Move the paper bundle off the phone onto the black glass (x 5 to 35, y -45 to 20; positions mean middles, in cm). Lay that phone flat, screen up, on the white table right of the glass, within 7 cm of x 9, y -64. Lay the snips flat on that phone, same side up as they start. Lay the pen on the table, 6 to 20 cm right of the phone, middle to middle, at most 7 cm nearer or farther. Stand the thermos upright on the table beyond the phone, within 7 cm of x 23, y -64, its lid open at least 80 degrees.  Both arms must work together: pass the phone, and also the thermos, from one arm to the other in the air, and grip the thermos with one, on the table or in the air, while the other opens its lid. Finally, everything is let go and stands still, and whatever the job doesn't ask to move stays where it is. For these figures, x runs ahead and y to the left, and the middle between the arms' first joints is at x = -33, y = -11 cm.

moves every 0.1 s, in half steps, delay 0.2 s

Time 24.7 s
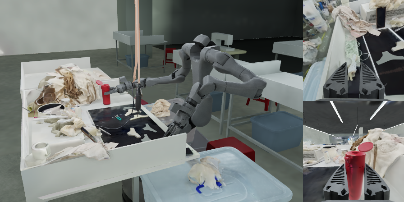C520 R400680780408511463463501593076e563656800 L522692577448580471467513594052e648604599

hold
hold
hold
hold
hold
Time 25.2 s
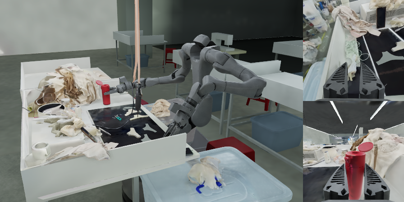C520 R400680780408511463463501593076e563656799 L522692577448580471467513593052e647603598

hold
R500500500500502500540
R500500500500502500540
R500502498500500500540
R502504500500500500514
R502502500500500500505
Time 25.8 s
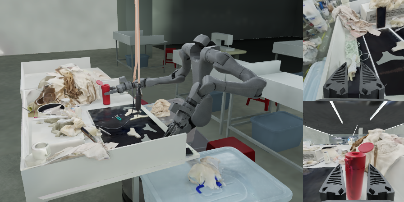C520 R400680780407511464464501593115e564656799 L522692577448580471467513593052e647603598

hold
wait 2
R523496509 L491516492
R545494518 L481532484500498500500
R552494523 L479534483
R547498518 L481526486
